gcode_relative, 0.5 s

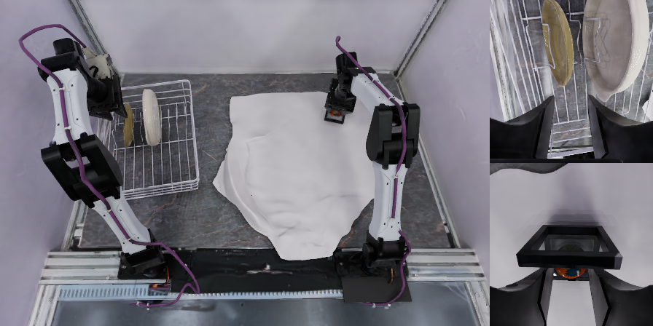R 534 -285 35, 43 -14 -89, -29 -96 1, 43. L 396 420 198, 42 -9 -90, 7 -99 13, 39. Camera -160 47 890, 49 0 -87, -1 -100 -1

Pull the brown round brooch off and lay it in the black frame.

T1 G91 G1 X1.4 Y-0.2 Z0.9 A0.0 B-0.2 C0.0 S55.7
T2 G91 G1 X0.0 Y0.0 Z0.0 A0.0 B0.0 C0.0 S39.5
